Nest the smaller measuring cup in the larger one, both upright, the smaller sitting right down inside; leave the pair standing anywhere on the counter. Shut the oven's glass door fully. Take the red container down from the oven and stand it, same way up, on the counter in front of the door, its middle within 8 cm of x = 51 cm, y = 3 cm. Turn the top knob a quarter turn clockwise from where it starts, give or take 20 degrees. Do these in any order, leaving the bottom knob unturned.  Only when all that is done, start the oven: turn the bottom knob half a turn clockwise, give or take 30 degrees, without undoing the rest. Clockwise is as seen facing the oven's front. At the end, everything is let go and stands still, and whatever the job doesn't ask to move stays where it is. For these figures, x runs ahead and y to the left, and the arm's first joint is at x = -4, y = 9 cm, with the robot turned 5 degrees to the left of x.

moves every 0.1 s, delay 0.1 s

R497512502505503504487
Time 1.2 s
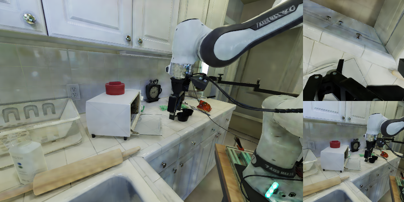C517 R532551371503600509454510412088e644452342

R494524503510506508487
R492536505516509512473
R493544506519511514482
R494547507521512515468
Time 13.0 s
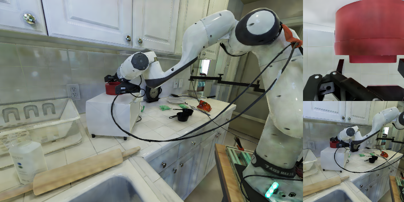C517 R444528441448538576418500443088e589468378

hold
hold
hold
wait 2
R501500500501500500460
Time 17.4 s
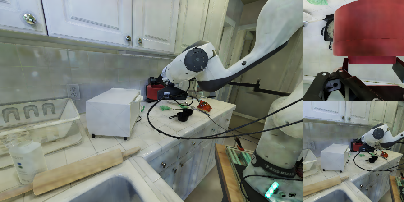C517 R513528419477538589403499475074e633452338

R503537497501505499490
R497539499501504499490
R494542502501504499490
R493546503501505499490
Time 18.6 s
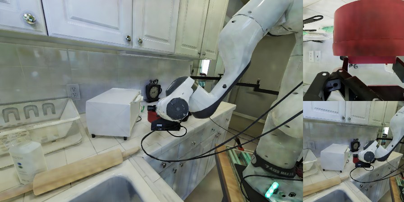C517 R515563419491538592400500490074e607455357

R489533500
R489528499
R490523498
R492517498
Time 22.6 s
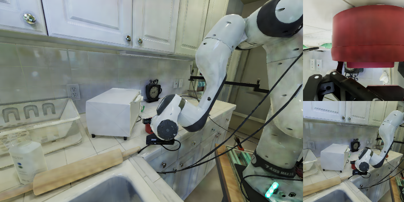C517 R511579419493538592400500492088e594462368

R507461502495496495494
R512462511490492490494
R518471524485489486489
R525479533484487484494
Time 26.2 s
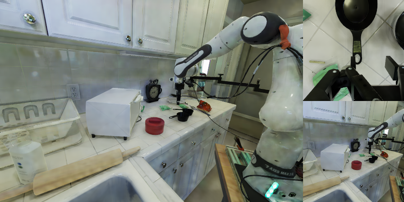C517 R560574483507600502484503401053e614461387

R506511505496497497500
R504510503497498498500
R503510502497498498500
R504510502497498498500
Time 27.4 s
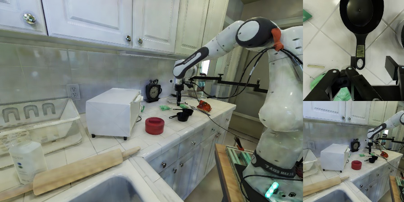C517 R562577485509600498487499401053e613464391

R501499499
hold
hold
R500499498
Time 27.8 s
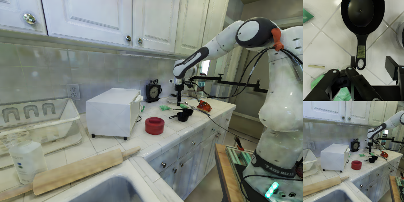C517 R562577485509600499487500401053e613464391

R500499498
R500499498
R506507503500502500492
R511513507500503500492
R511514508500503500493
R509520507
R505522505
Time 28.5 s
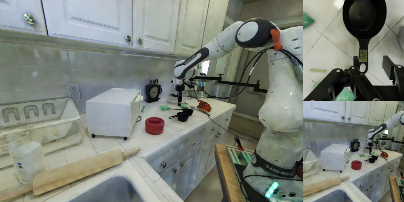C517 R565579486510599497485499401044e613464392

R501523504
R500519504
R500517503
R501516503
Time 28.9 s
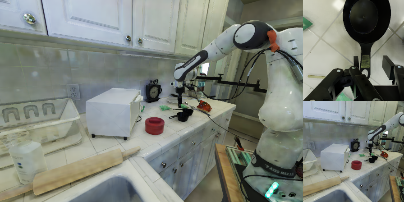C517 R565583486510599497486498401044e613466394

R501516503
R501516503
R501517503
R501515503
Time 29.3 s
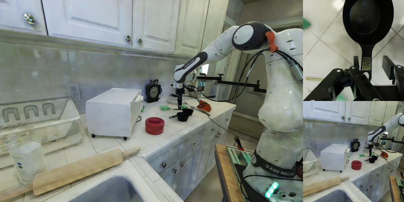C517 R565586486510599497486498401044e612466395

R501512503
R501509503
R500507503
R500507503
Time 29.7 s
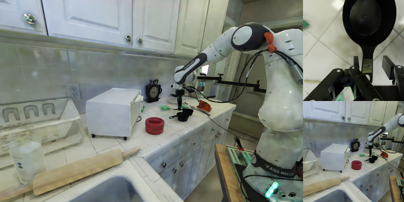C517 R565587486510599497486499401044e612467396

R501506502
R501505501
R500502500
hold
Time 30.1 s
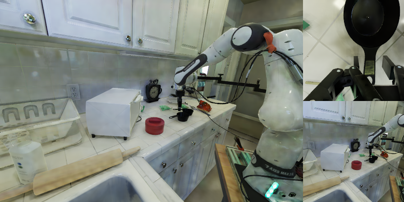C517 R566589487509600498485500401044e612467396

hold
hold
R499499500500500500460
R499499500500500500460
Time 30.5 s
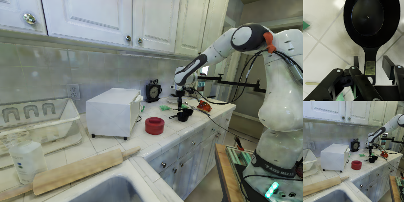C517 R566589487509600498484500401041e612467396

R499499500500500500460
R499499500500500500468
R499499500500500500478
R499499500500500500482
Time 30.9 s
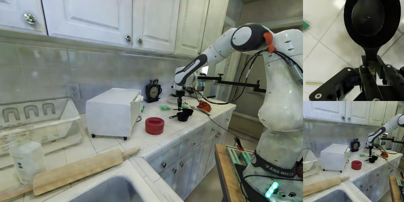C517 R566589487509600498484500401018e612467396

R499499500500500500482
R499499500500500500482
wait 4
R500484500
R500469500
R491455494500493501490
R483446487499487502490
R473452480498479503490
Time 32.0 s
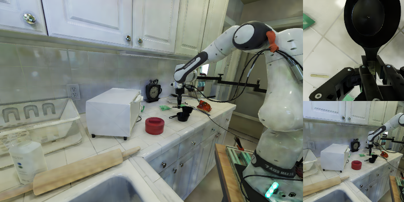C517 R563580487509600501488502401018e613465393

R469462476498475503490
R466474474497472503490
R466483474496471503490
R477491480496479503490
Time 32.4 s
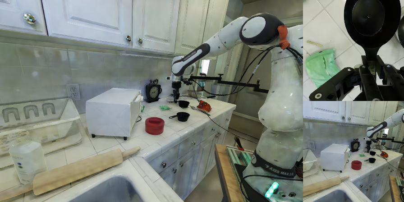C517 R552570481506600503512503401018e613462388

R479494481496480503490
R481496483496481502490
R480496483496481502490
R485497486496486502490
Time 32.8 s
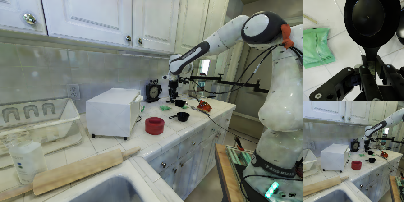C517 R545569477505600504529502404018e612462387

R487497487497488502490
R489497489497489502490
R489498490497489502490
R489498490497489502490
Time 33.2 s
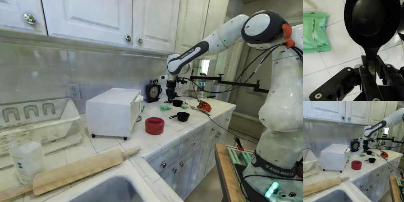C517 R541569475504600504538502407018e612462387

R490498491497490502490
R490498492497491502490
R490498492497491502490
R491499493497492502490
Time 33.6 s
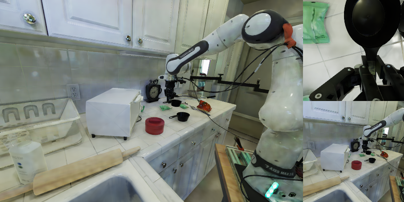C517 R539569473504600504544502410018e611462386

R493499495497493502490
R496499497497495502490
R497499498497496501490
R498499498497497501490
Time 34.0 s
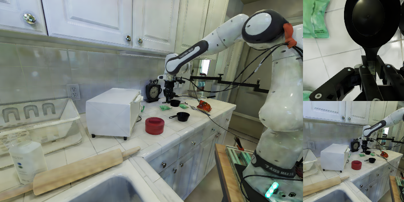C517 R538569472503600504547502412018e611462386

R498499498497497501490
R498499498497498501490
R498500498497499501490
hold
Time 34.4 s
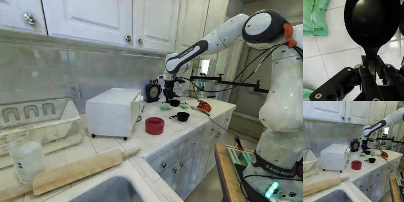C517 R537568471503600502549500413018e611462386

hold
R500502502
R501502502
hold
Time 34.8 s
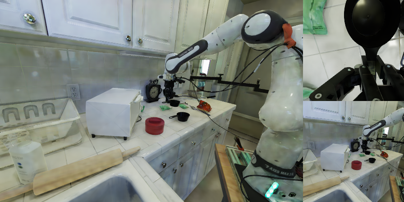C517 R537568471502600501549499413018e611462387

hold
hold
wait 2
R506500488500501501490
R513501477500502502490
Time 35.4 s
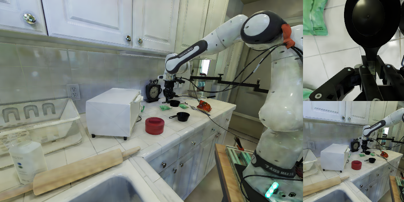C517 R537569472502600500549499413018e611462386

R521502465500503502490
R528502457500503503490
R530500458502503503490
R533500458502503503490
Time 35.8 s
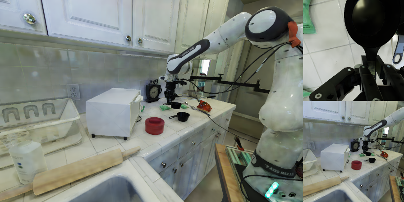C517 R540570463500600496547497412018e613459381

R533500457503503502490
R531501461503502502490
R528502466504501501490
R522510475504501501490
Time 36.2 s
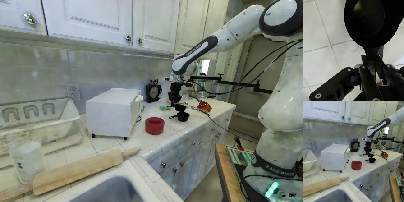C517 R546570453498600495545497411018e617455373

R517518483504500500490
R513524490504500500490
R509525493503500500490
R507522496
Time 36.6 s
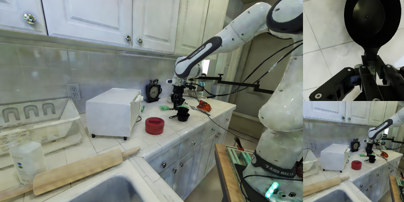C517 R550575449498600496544498410018e618454370

R505517498
R504515500
R504514500503500500490
R504514500503500500490
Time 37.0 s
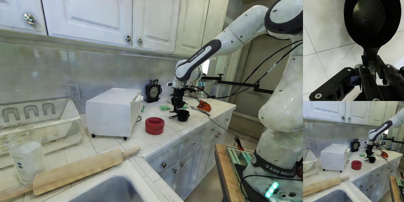C517 R550579449497600496544498410018e617455371

R504514500503500500490
R504514500503500500490
R504514501503500500490
R505511501503500499490
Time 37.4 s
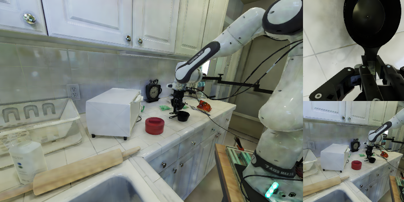C517 R550582449497600496544498410018e617455372

R505508501503500499490
R505506501503499499490
R505504501504499499490
R505504501504499499490
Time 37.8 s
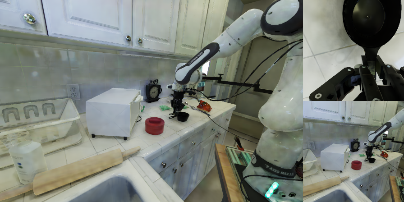C517 R550583449497600496544497410018e616455373

R505504501504499499490
R505504500
R504502499
R503500499
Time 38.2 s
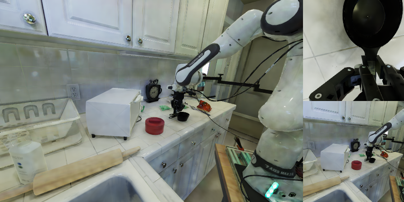C517 R550584449497600498546500411018e617455373

R502498499
R502498499
R502498499
R501498499
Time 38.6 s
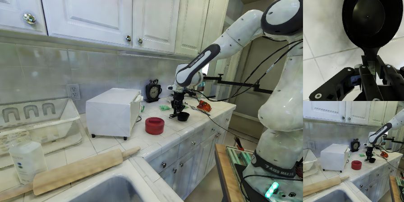C517 R551584449497600499545500411018e617455373

R500498499
R500498499
hold
hold
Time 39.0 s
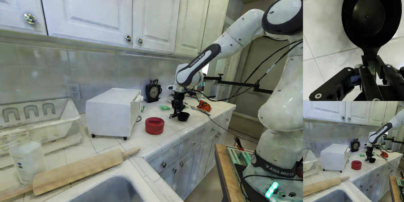C517 R551584449498600499545500411018e617455372

hold
hold
hold
R499500500499500500522
R499500500499500500522
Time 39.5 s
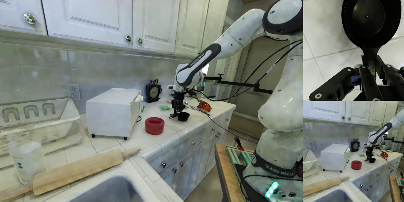C517 R551584449498600499545501411018e617455372

R499500500499500500522
R499500500499500500514
R499500500499500500505
hold
